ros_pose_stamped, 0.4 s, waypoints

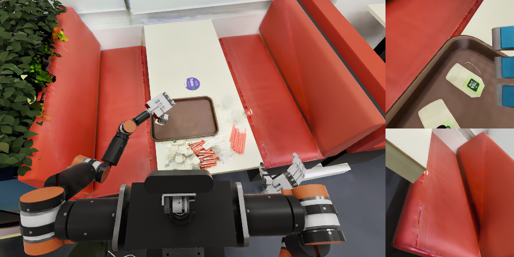R 284 -482 63, 78 -1 -63, -1 100 -3, 142, tips -102 -34 149, -164 -200 127, -135 -219 125, -105 -237 123. L 628 133 64, 23 41 -88, 95 -27 13, 54, tips -101 60 139, -107 129 141, -80 143 139, -49 153 132. Camera -94 -22 1142, 50 -3 -87, -3 -100 2
right_pose: {position: {x: 0.2842, y: -0.4819, z: 0.0631}, orientation: {x: -0.012, y: 0.901, z: -0.010, w: 0.433}}
right_gripper: {position: 0.1416}
right_thumb: {thumb_x: -0.1016, thumb_y: -0.0337, thumb_z: 0.1494}
right_index: {index_x: -0.1638, index_y: -0.2004, index_z: 0.1268}
right_middle: {middle_x: -0.1346, middle_y: -0.2187, middle_z: 0.1248}
right_ring: {ring_x: -0.1053, ring_y: -0.2369, ring_z: 0.1228}
left_pose: {position: {x: 0.6279, y: 0.1334, z: 0.0644}, orientation: {x: -0.764, y: -0.597, z: -0.225, w: 0.093}}
left_gripper: {position: 0.0537}
left_thumb: {thumb_x: -0.1011, thumb_y: 0.0600, thumb_z: 0.1387}
left_index: {index_x: -0.1075, index_y: 0.1287, index_z: 0.1406}
left_middle: {middle_x: -0.0798, middle_y: 0.1434, middle_z: 0.1386}
left_ring: {ring_x: -0.0493, ring_y: 0.1526, ring_z: 0.1323}

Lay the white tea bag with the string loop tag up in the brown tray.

right_index: {index_x: -0.1637, index_y: -0.2003, index_z: 0.1269}
left_pose: {position: {x: 0.6026, y: 0.1241, z: 0.0794}, orientation: {x: -0.764, y: -0.596, z: -0.226, w: 0.097}}
left_gripper: {position: 0.0568}
left_thumb: {thumb_x: -0.1009, thumb_y: 0.0616, thumb_z: 0.1378}
left_index: {index_x: -0.1073, index_y: 0.1284, index_z: 0.1405}
left_middle: {middle_x: -0.0796, middle_y: 0.1431, middle_z: 0.1385}
left_ring: {ring_x: -0.0492, ring_y: 0.1523, ring_z: 0.1322}
